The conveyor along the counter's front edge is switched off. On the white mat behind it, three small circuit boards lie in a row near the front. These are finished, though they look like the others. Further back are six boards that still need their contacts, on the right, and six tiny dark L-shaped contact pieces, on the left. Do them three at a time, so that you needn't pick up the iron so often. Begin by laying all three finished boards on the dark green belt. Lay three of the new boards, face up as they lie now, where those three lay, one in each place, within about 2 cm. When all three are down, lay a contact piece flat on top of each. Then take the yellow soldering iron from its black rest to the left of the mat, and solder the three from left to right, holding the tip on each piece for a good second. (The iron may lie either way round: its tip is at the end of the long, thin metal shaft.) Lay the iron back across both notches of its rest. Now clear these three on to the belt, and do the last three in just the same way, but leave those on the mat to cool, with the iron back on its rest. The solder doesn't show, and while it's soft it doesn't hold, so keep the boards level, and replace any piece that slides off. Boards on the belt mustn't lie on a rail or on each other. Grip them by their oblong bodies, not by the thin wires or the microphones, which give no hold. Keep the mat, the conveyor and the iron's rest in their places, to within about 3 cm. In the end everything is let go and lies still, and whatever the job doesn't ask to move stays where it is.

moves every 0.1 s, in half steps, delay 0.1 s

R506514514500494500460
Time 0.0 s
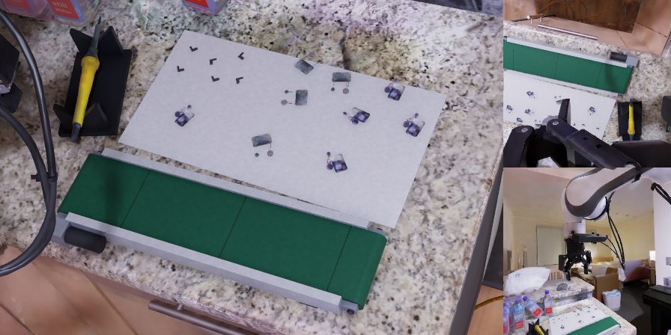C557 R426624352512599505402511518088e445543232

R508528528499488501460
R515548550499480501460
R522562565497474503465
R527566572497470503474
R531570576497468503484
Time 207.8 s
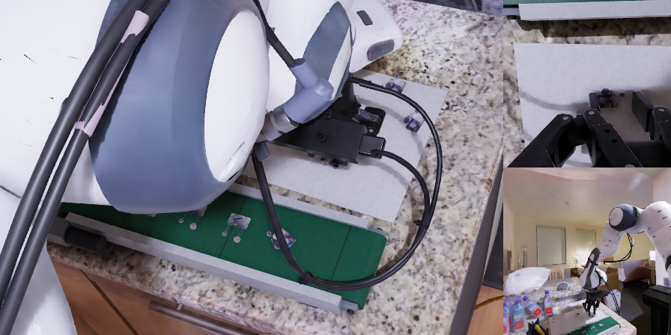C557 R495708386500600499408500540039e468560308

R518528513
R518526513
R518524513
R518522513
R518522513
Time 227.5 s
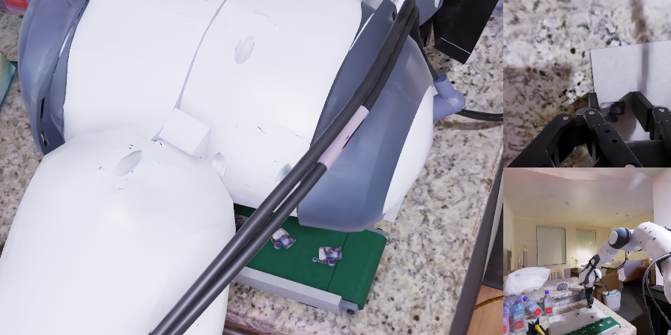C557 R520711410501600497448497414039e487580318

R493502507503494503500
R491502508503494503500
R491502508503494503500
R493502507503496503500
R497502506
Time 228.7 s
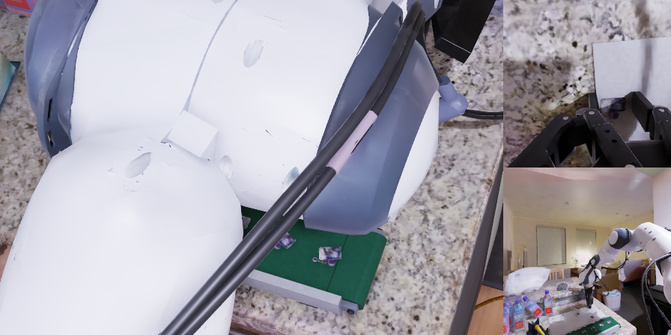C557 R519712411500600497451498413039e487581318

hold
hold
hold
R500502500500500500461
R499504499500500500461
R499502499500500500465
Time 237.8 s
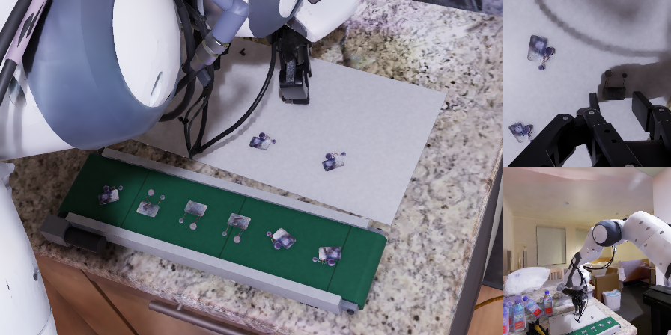C557 R488708413499600500511500599039e455574322

R499522507494504500500
R499522507
R497520506
R497520506
R497518506
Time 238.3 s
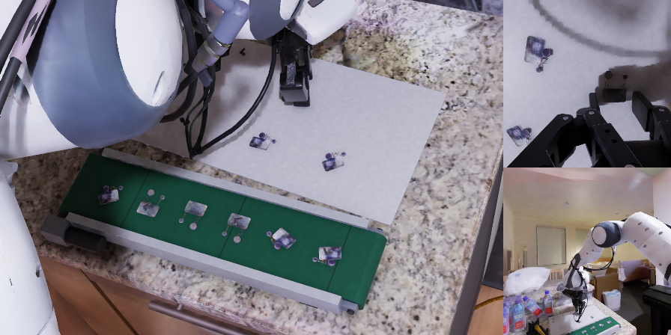C557 R488710413499600499512501599039e455575323

R497516506
R497514506
R497514506
R497514506
R499510504
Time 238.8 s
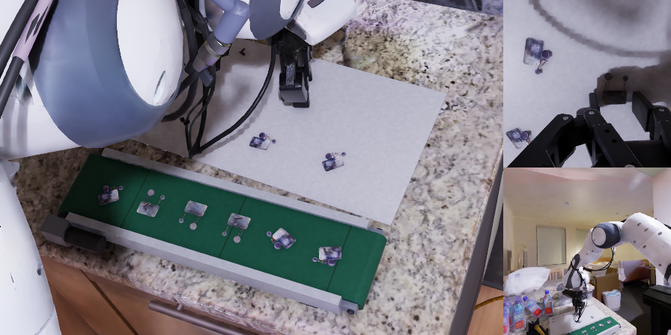C557 R487711413499600498513502599039e455576324

R500506503
hold
hold
hold
hold
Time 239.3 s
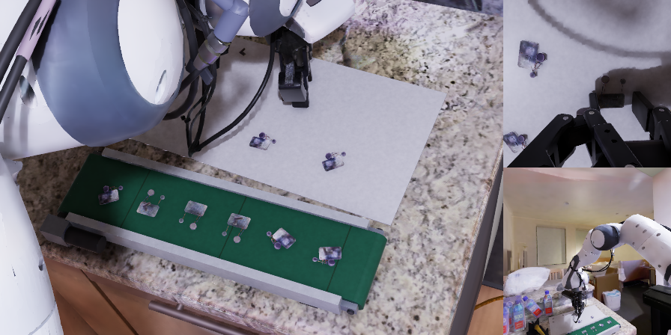C557 R487712414499600497513503599039e455577325

hold
R500502497500500500461
R500502497500500500461
R500502497500500500465
R499504496500500500475
R499504496500500500479
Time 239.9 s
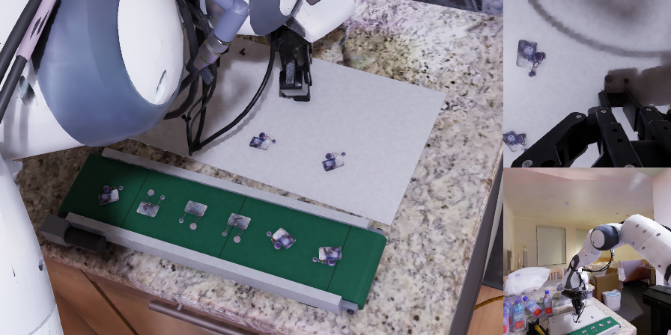C557 R488711414499600498513502599021e455577325

R499504496500500500479
R496486496500494500479
R492470494500490500490
R468462493500474500490
R442454490501460501490
R421456488501450501490
R408460487501446501490
R407466485503444500490
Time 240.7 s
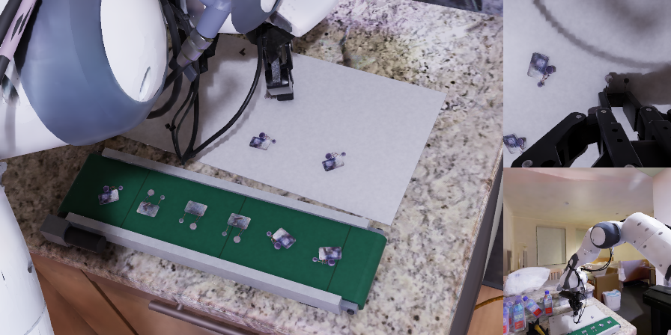C557 R480710414499600497498503600021e452575323

R408472487503444500490
R412474488506444500490
R412476491507444501490
R419476493508446500490
R429476494508450500490
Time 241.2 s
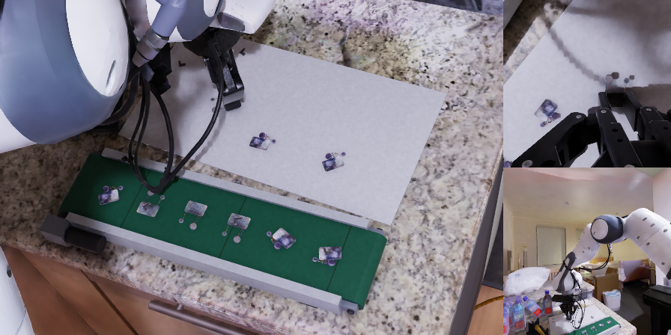C557 R461709411499600496464504593021e448572321

R443474497507458499490
R456480498507464499490
R466484500507470499490
R472486503508472500490
R477486503508478500490
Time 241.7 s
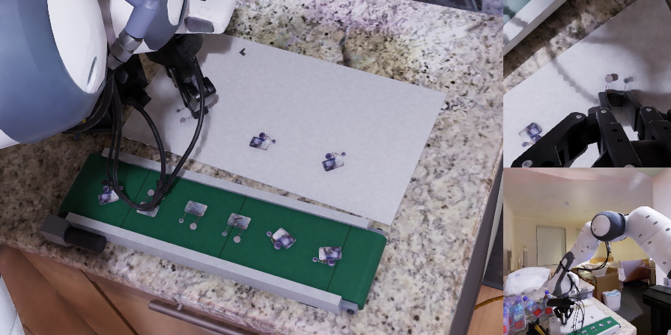C557 R452710410499600496448503585021e446571320

R484488504507480499490
R490492504507482499490
R493494507507484499490
R496494510506488500490
R497496511506490500490
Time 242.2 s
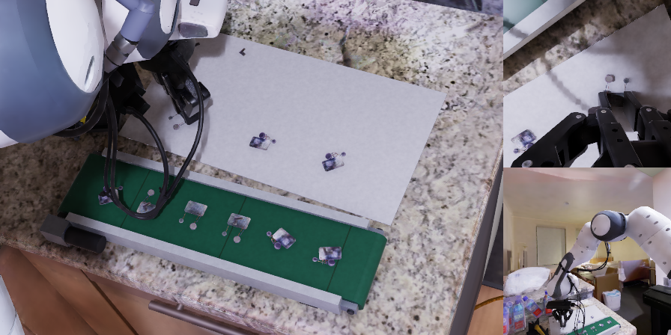C557 R450711409499600496443503582021e445571320

R499496513507490499490
R499496513507492499490
R499496513507492499490
R499496513507492499490
R499496513507492499490
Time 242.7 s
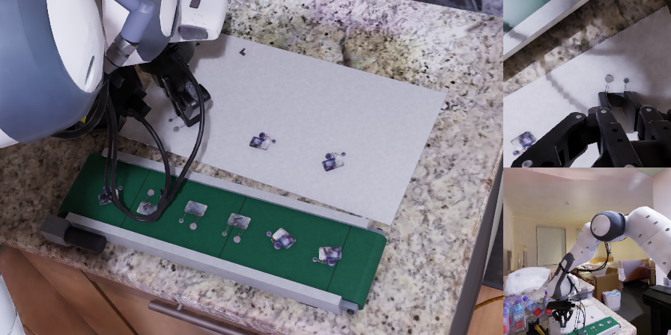C557 R449711409500600496442503582021e445571320

R499496513507492499490
R499496513506492500490
R499496513506492500490
R499496510506494500490
R500494508504496501490
R501496504
R503494503
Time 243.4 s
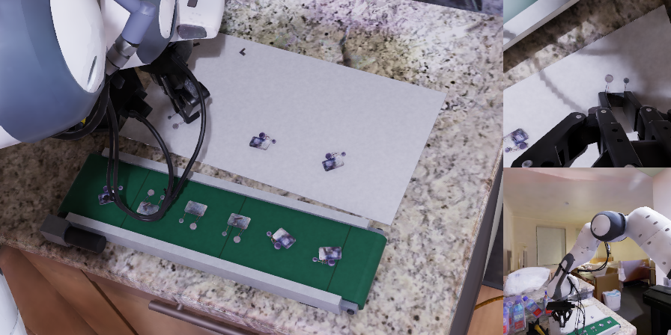C557 R449711411500600499440501580021e446571320

R503496500
R501496499
R499496499
R499496499
R499496499
R499496499
R499496499
R499496499
R499496499500500500518
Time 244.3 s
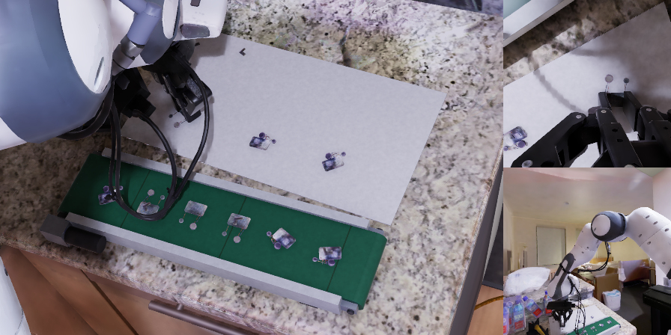C557 R449711411499600499439500580021e446571320

R500496497500500500518
R500498497500500500518
R500498497499500499510
R503482500499500499487
R507466504499498499486
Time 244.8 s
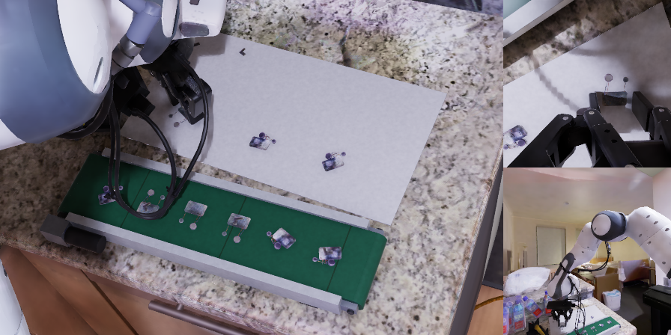C557 R449711411499600500439500579039e446571320

R524464527499498499486
R542468545497496500494
R551478551496496499500
R562492565496494499500
R563506575496492499500
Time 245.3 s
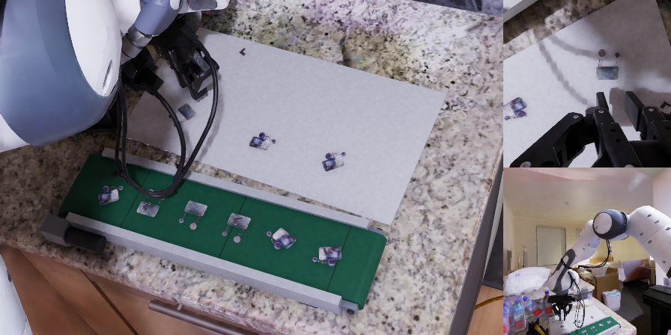C557 R455703416499600500438499578025e449571320

R552516572496492499500
R551524574496494499500
R545526571496494499500
R537524562496494499500
R532528558496494499500
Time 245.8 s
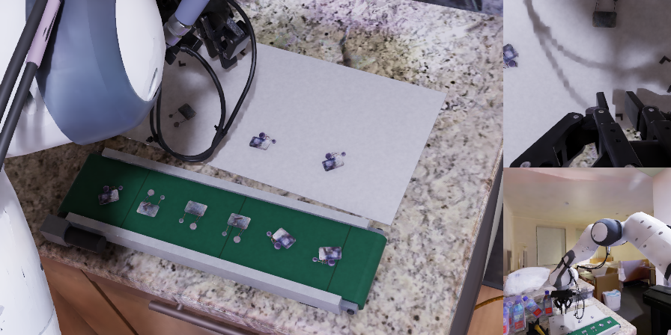C557 R464703426500600500435500576025e453576324

R528532551497494500500
R522532545
R515536535
R508538528
R504534521
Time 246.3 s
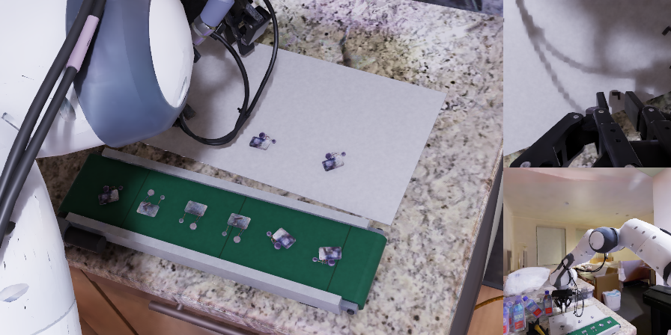C557 R469706432500600500434500575025e454582328

R500530517
R500526514
R499524513
R497524511
R499524510
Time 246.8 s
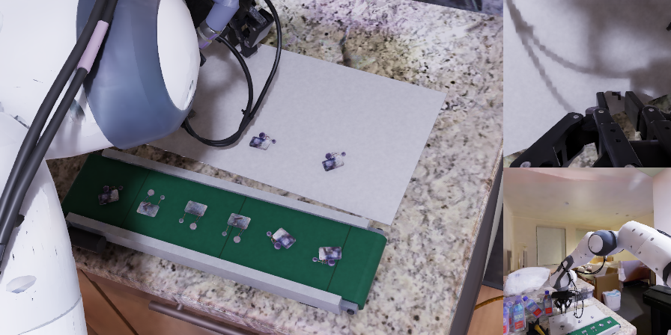C557 R469708433500600500434501575025e455585329

R499524510
R500524511
R499524513
R499524513
R499522513
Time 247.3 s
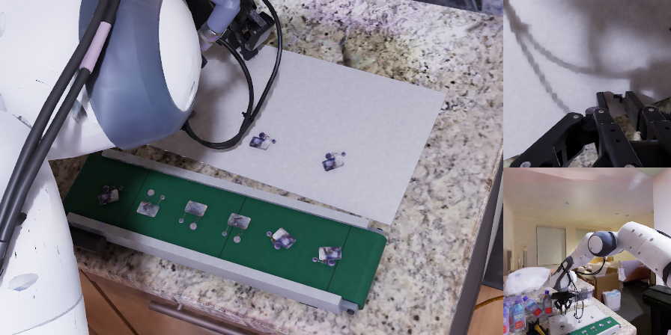C557 R469709432500600499434501575025e455586329

R499520513
R499518513
R499516513
R500514511
R499510507
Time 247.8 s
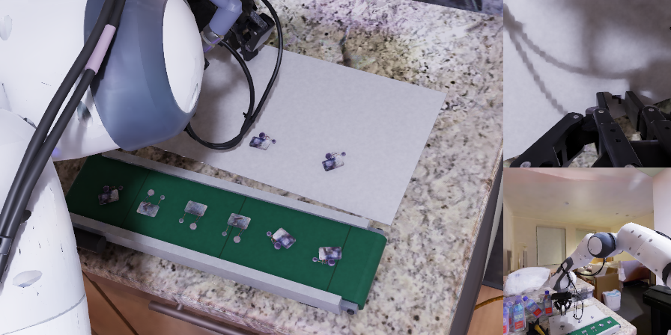C557 R469711433500600499434501575025e455587330

R499506504
hold
hold
hold
R499502496
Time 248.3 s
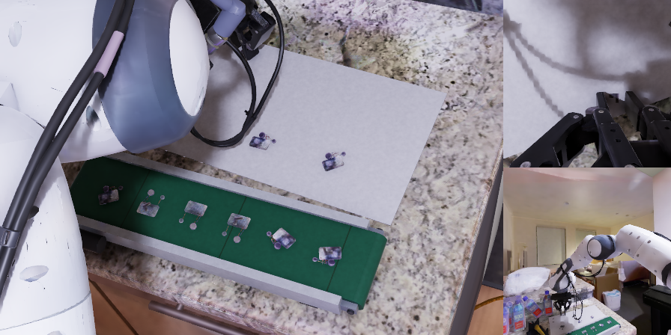C557 R469712434500600499433501575025e455589331

R499502496
R499502496
R499502496
R499502496
R499502496
R499502496
R499502496500500500475
R499502496500500500475
R500502497499500499479
R503502494499500499489
R504502496499500499493
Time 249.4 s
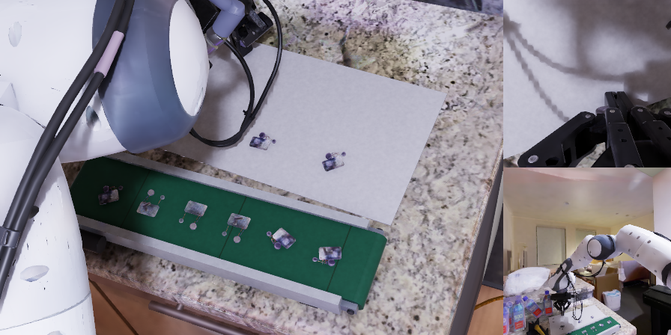C557 R468711434500600499433501574008e455588330

R504502496499500499493
R504502496499500499493
R504502496
R504502496
R504502496
R504502496
R504502496
R504502496
R504500496
R504500496
R506484492
R509466489499498499493
R526460463499494499493
R541456442500490500493
R544454437501490499493
R550454431504488499493
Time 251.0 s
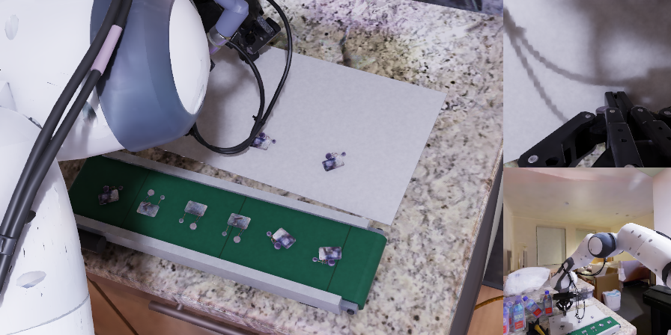C557 R471711429500600496431503573008e456586329

R550458428507488499493
R548462427507486499493
R550464422507486499493
R550466422507486499493
R547466425507486499493
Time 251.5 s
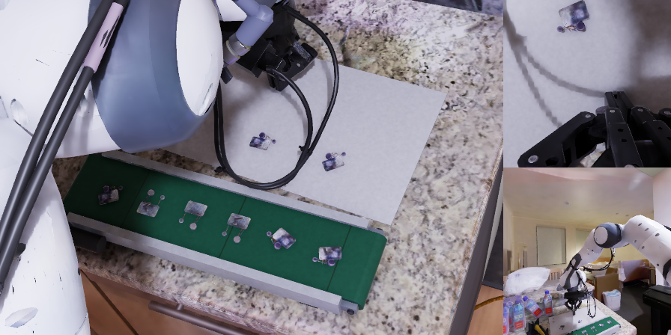C557 R482710414499600495426503567008e461575323

R547464425508486497493
R548464427510486499493
R541464437510486499493
R540464444508488497493
R533464453508488497493
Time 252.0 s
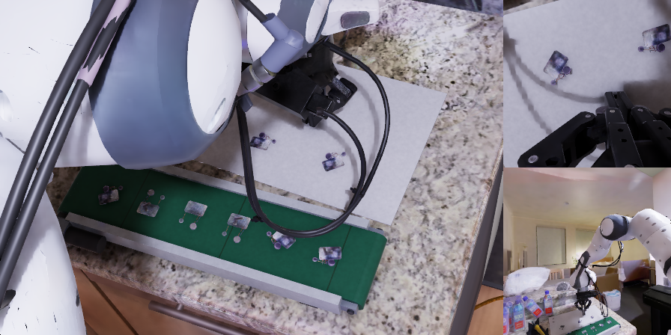C557 R491710400499600495422502562008e464568317

R527466462508490497493
R518468479508492497493
R517470486508492497493
R514472492508492497493
R514474494508494497493
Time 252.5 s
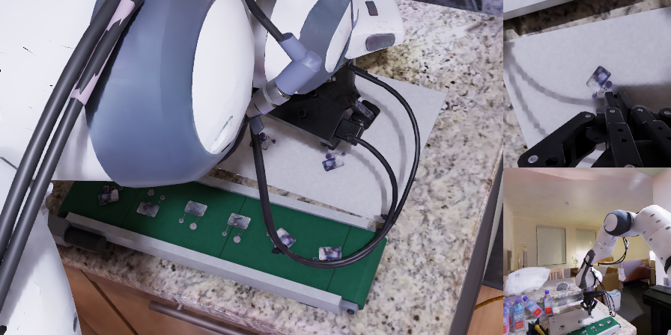C557 R496709391499600495419502559008e466564313

R514474497508494497493
R513474501510494499493
R511478506511496497493
R508482509510496496493
R507484510508496497493
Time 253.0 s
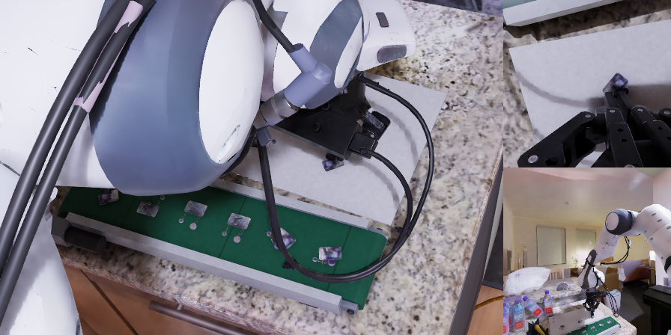C557 R498710387499600495418502558008e467563312

R504480513508496497493
R504478518508496497493
R504476518508498497493
R504476518508498497493
R504476518508498497493
R504476518508498497493
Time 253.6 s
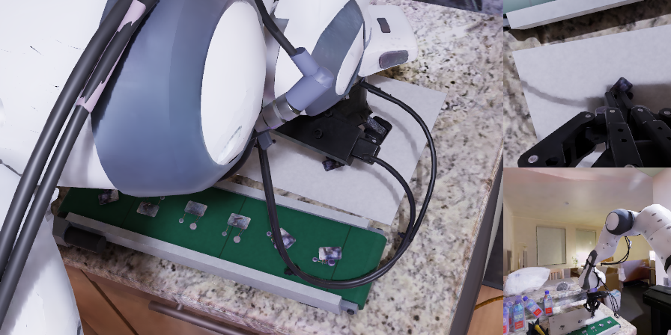C557 R498711387499600495418501557008e468563312

R504478516507498499493
R501482510
R501490504
hold
hold
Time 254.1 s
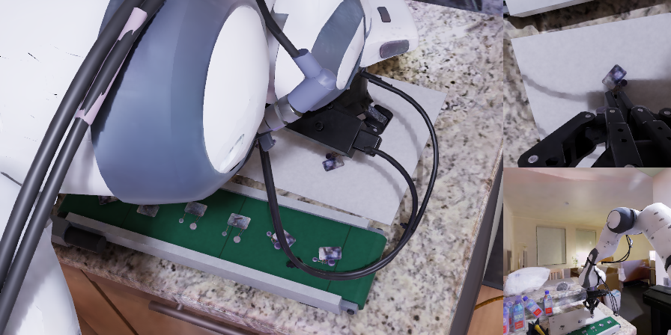C557 R499707389499600499417500556008e468562310

R500504500
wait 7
R497506497
R494510494
R493510493
R492512489
R492514489
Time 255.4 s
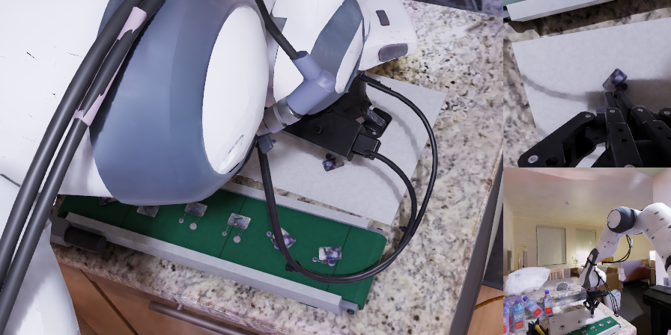C557 R498708388499600499417500556008e468562310

R492512489
R492510491
R494508494
R494506497
R496504499
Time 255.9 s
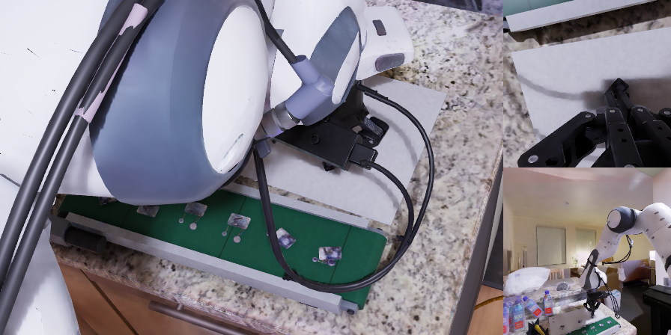C557 R497710387499600499417500556008e468562310

R496504499
R497502500
R497502500
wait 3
R497502500501502499518
R497500500501502499518
R499500499500502500517
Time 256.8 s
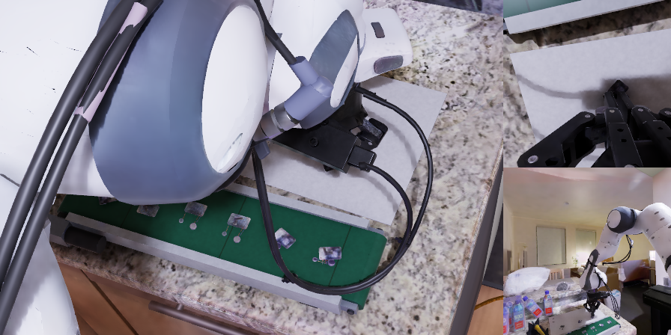C557 R497710386499600499417500556018e468562310

R500498500499502499507
R494482506500498500500
R489466511500496500500
R469464531500488500500
R450466546499480499500
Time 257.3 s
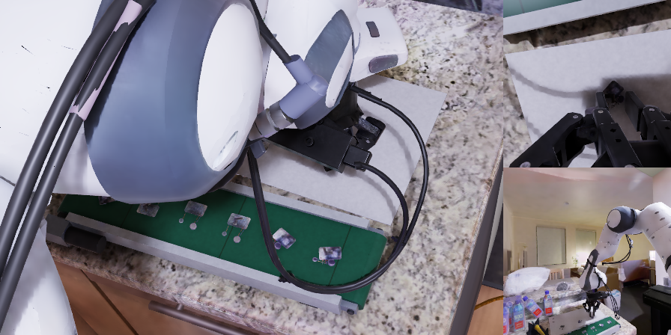C557 R495709388500600501416500555025e466562310

R440474553497476500500
R433482558494474500500
R433490561494472500500
R438496562494472500500
R439504566494470500500
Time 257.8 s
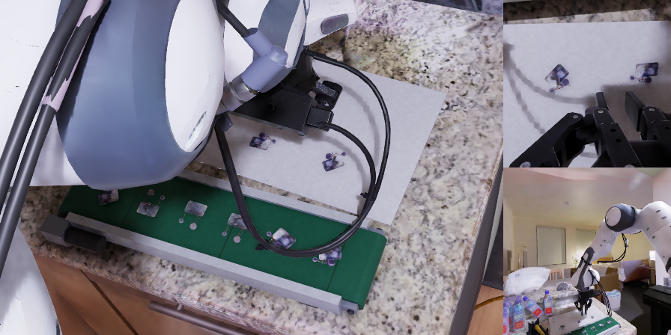C557 R482705399500600502409500542025e462562312

R437506568494470500500
R439508569494468500500
R439508572494468500500
R437506573494468500500
R440506573494468500500
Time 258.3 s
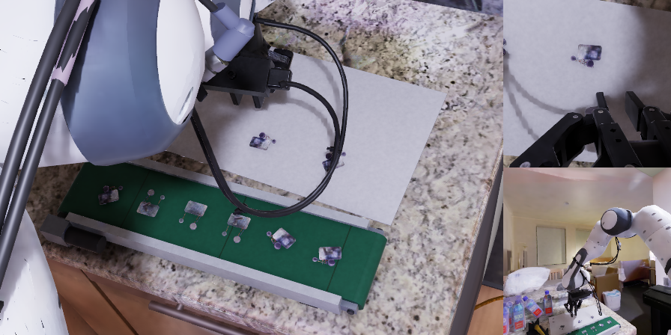C557 R469705409500600502404500528025e459566316

R440506573494468500500
R439506575494468500500
R445506569494470500500
R446508568494470500500
R452508565496472499500
